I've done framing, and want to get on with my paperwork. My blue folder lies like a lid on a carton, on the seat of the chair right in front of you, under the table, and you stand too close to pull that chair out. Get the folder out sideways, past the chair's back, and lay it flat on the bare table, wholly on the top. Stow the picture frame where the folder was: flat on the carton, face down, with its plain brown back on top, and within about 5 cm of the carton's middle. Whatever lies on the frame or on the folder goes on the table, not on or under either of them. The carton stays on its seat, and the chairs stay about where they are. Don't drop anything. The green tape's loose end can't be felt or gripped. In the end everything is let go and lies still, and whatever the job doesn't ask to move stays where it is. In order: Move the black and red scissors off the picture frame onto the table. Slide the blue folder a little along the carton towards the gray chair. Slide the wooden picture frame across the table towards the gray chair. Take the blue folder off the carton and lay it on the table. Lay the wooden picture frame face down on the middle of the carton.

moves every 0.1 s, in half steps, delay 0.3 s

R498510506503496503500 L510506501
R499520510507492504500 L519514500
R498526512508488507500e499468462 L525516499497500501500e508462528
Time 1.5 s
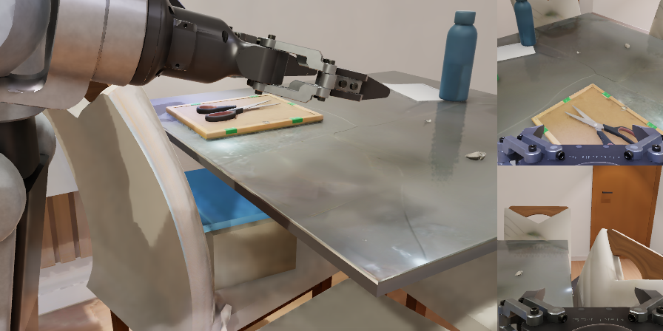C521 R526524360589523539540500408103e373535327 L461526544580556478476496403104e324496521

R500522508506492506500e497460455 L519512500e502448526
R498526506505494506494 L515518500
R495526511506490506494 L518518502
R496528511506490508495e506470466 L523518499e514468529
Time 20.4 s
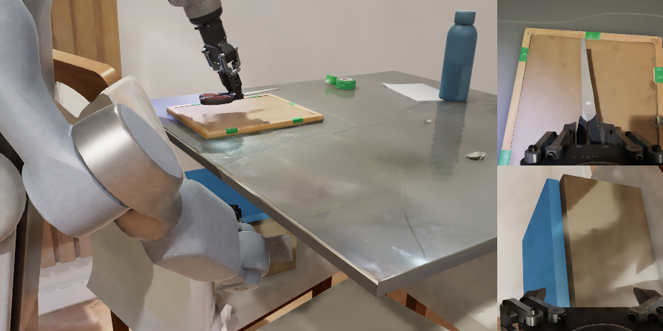C521 R490636491496541591506591459101e463544361 L494566523532593519554499416028e401473564

R500500513 L499490502
R501500511 L499490502
R500500508e510494509 L499492504
R500500506e511494505 L499496504
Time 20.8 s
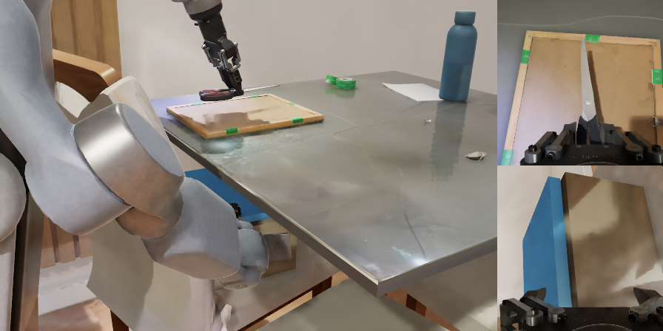C521 R490636493496541591506591459101e463544363 L494564523532593519554499416028e401473564

R499498504
R501498504
R499498504
R499498504
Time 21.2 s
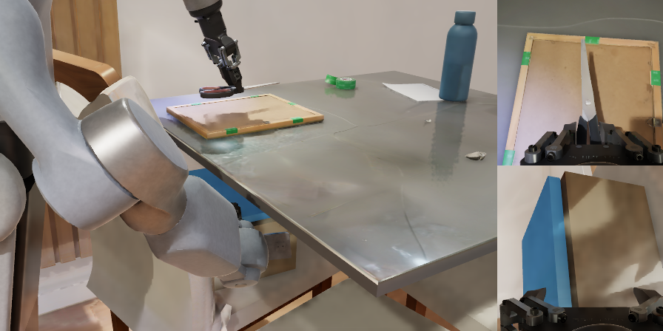C521 R490636493497541591506591459101e464543364 L494563523532593519554498416028e400473564

R499498504
R499498504
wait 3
R500504500
R500508500
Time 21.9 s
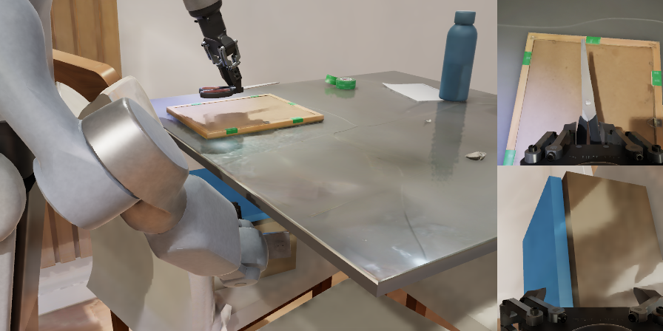C521 R490636494497541591506591459101e464543364 L494563523532593519554498416028e400473564

R501512498
R499516496
R497516497
R497516497
R497516497
R497516497
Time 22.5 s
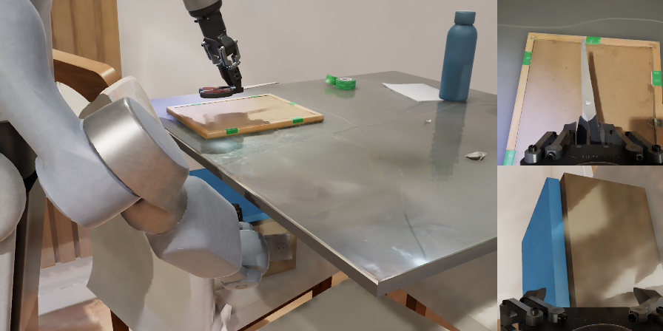C521 R491638494497541591506591460101e464544366 L494563523532593519554498416028e400473564

R495516496
R495516496
R495518496
R500500500500500500500
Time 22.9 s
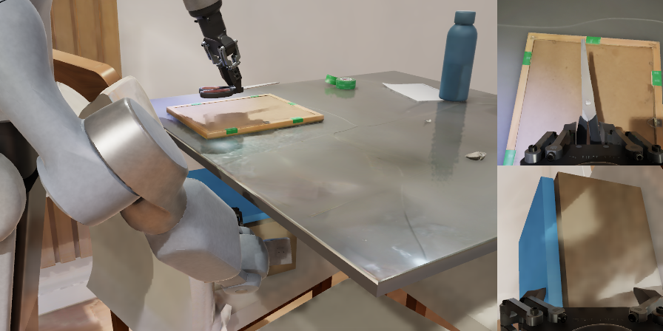C521 R491639495497540592506591460102e464544368 L494563523532593519554498416028e400473564

R500500500
hold
hold
hold
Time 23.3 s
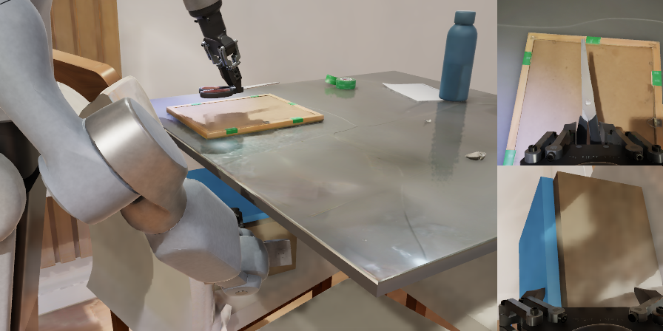C521 R491639495497540592506592460103e464545369 L494563523532593519554498416028e400473564

R503504497 L512502502501504496490
R503508497 L524502505502508494490
R501510496 L527506508499510496490
R501510496 L528506511499510496490
R499510496 L518504510501506496490
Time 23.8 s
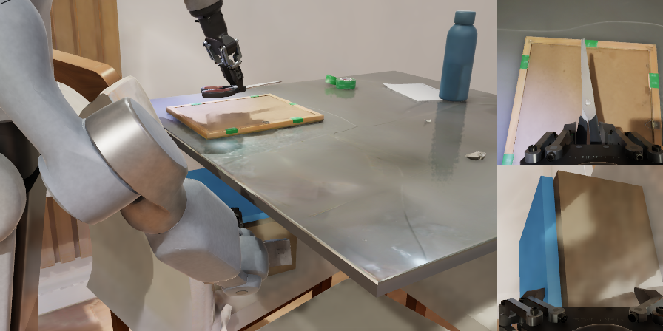C521 R491639495497539592506592461103e464545369 L497563523535592519552498414028e400473564

R500510494 L516506509501506496490
R499510491 L522506509501508496490
R499508489 L526506512501510496490
R501508490 L529506509502510494490
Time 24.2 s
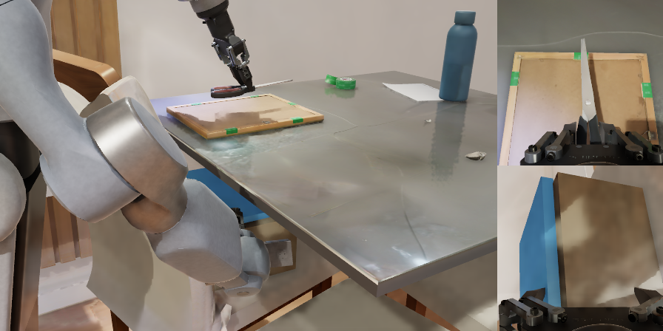C521 R491640496497539592507592461103e463545370 L501563524540590516546496411028e400473565

R502508488 L529508509502510494490
R502508486 L527508508501510496490
R502508486 L520506508501508498490
R502510486 L521506507501508496490
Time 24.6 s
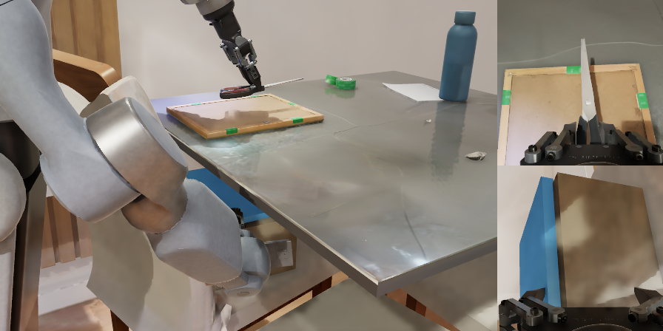C521 R491640495497539592506592461103e463545370 L507563526544588514539495408028e400473565

R505508485 L525506508501510496490
R505508483 L527506508501512496490
R505510483 L530506511501512496490
R505510483 L529508509501512496490
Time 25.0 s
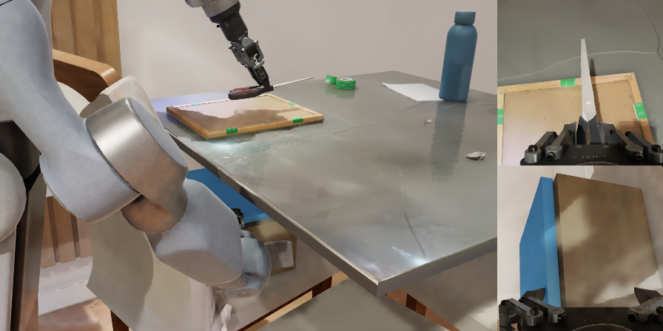C521 R492640495497539592506592461103e464545370 L511564527548587511533494406028e400473564

R505510483 L528506511501512496490
R505510485 L517506507501506498490
R505510485 L517506507501506498490
R507510483 L524506505501512496490
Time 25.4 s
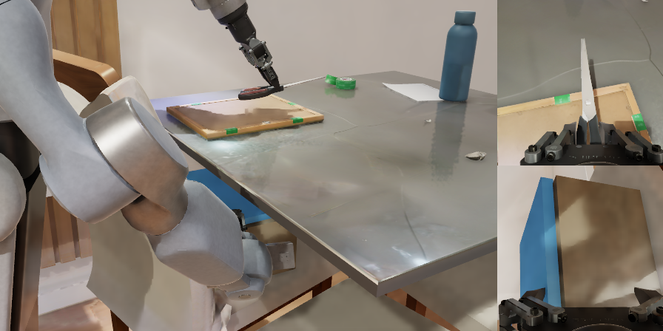C521 R492640494497539592506592461103e464544369 L517564528552585507523494403028e401473564

R508508481 L528506511501512496490
R508510481 L527508513501512498490
R506510481 L528508511501512496490
R505510483 L526508512501512496490
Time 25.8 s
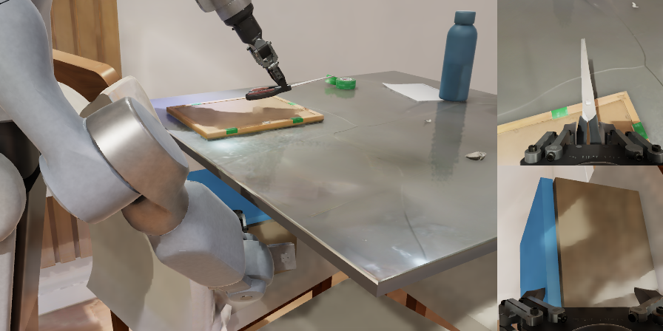C521 R493640493497539592506592461103e464544369 L521564530554584504517494402028e402473564

R506510481 L524508510501512498490e518486497
R505508483 L526508512503512499490e522484496
R506508481 L531502514503514497490
R505508483e509492497 L531502514503514499490
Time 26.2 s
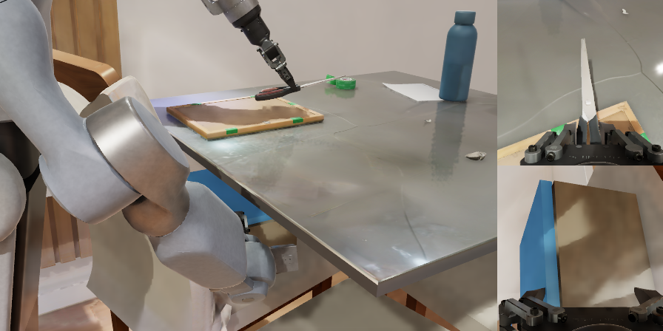C521 R493640492497539592506592461103e464544368 L526565531556583499507494400028e404473564

R505508483e511492497 L529504515503514499490
R505510485 L524502512501510498490
R507510485 L521506513502510501490
R507508485 L526508512504514501490
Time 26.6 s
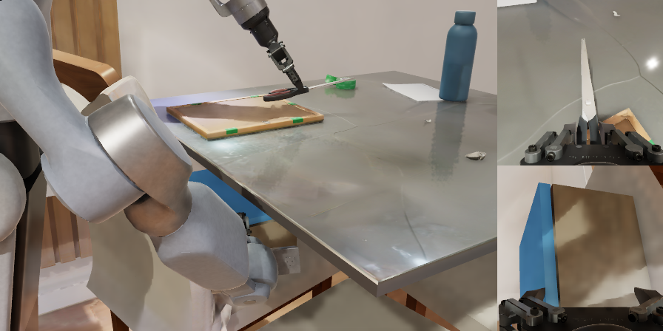C521 R494640490497539592506592461103e465543367 L531565533557582494496495400028e408471564

R504502489 L529506515502516501490e538478493
R504500489 L528506517501516503490e538474491
R502500492 L528502519504514501490
R502500494 L528502519504514501490
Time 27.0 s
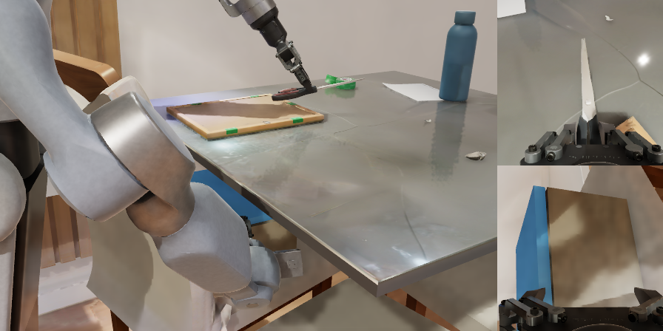C521 R495641488497540592506591460103e466543367 L535567534556582488487495401028e413470563

R502500492 L526506518505516506490
R502500492 L530504520505518506490e554474481
R502500492 L528502519505516506490e555470479
R499500496 L528498525508518507490
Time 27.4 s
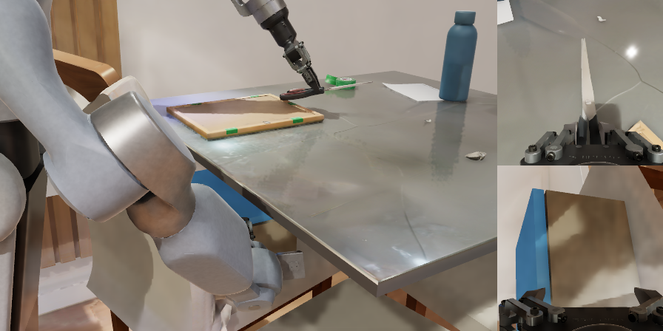C521 R496641487497540592506592460103e466543366 L540567537553583484475497403028e420466561

R499500496 L531496522508522509490
L533496523507522511490
L521498521505510506490
L517502520506512508490e552478468
